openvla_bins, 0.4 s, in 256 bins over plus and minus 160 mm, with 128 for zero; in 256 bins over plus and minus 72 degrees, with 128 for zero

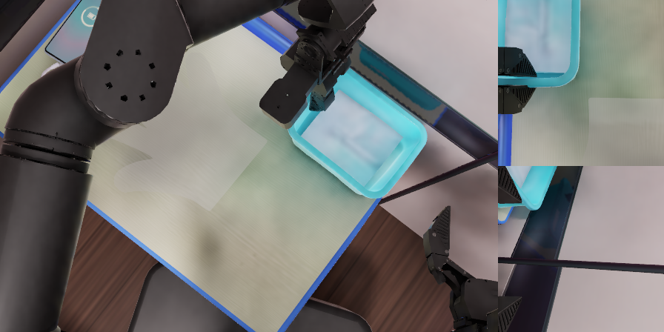R 343 57 785, 17 -88 43, 98 16 -6, 108. L 102 -109 881, 8 23 97, -77 -61 21, 10. Camera 939, 0 -18 -98

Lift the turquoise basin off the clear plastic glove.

128 128 128 128 128 128 255 128 127 128 128 128 128 0
